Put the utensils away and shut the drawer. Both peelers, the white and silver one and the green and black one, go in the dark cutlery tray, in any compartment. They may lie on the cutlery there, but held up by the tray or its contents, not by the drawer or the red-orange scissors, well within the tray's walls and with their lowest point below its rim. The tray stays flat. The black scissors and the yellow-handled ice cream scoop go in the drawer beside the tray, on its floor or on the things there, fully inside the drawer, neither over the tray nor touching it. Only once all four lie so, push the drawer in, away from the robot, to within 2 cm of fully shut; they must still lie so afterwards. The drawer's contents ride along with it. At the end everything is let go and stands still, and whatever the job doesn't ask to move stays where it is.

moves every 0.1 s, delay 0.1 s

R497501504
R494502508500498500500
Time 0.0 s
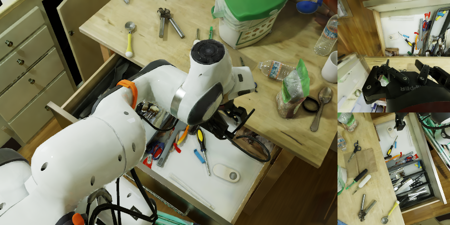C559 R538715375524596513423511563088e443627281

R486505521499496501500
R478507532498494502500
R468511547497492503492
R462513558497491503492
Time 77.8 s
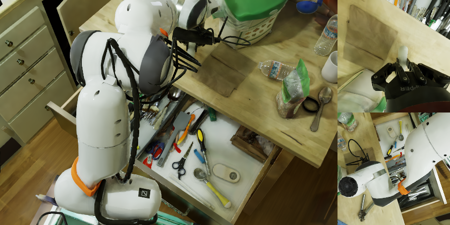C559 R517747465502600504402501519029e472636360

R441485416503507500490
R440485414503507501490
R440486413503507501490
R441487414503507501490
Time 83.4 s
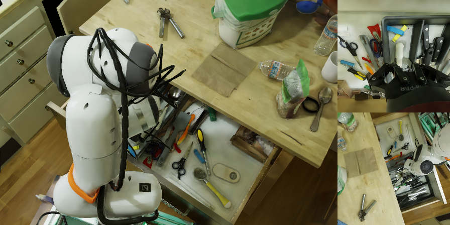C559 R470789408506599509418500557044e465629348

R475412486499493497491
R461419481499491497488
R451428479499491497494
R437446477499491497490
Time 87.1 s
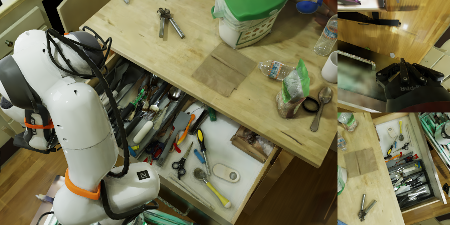C559 R393797396517598511406513531000e438637358

R501498499
R501498499
R501498499
R502499499
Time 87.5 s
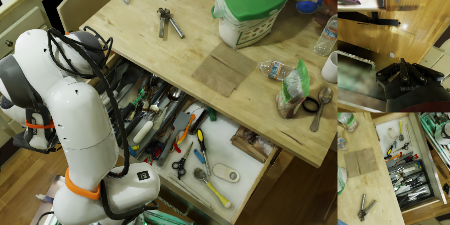C559 R393797396516598511406512531000e438637358

R503499499
R503500499
R502500499
hold
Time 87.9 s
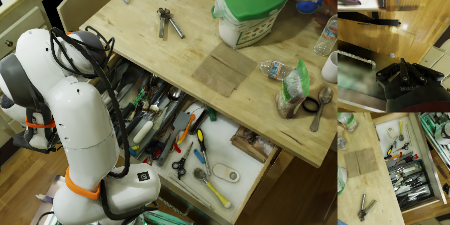C559 R393796396516598511406513531000e439637359

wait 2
R503500503501500499500
R506501507503500499500
R509502512506500499500
R512503517508500499500
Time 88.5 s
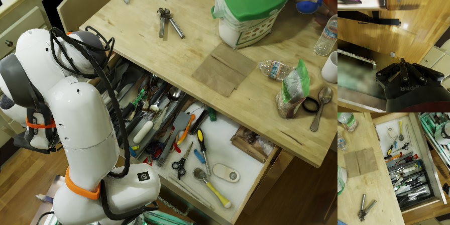C559 R394796397517598512406513531000e439637359

R513503519509500499500
R510503519509499499500
R507503519509499500500
R506503520509499500500
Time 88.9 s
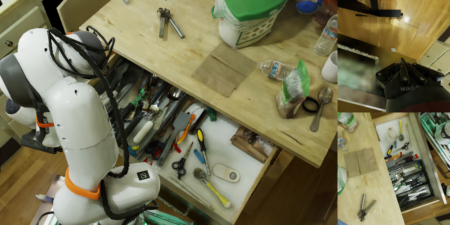C559 R400797402520595522406513531000e438638359

R509503525509499499500
R514503532509499497500
R522503543509499495500
R529504553510499493500
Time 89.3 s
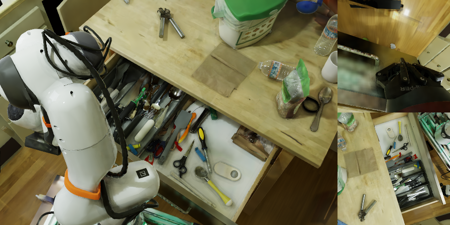C559 R402797405521594529406511531000e437638359

R534504560511499491500
R537504564512499490500
R537504564512500490500
R536504562512499490500
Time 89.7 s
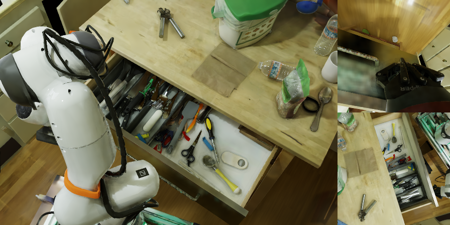C559 R411798418526589538406515531000e437640361

R534504560512499490500
R533504558512499491500
R532504557512499491500
R532504556511498491500
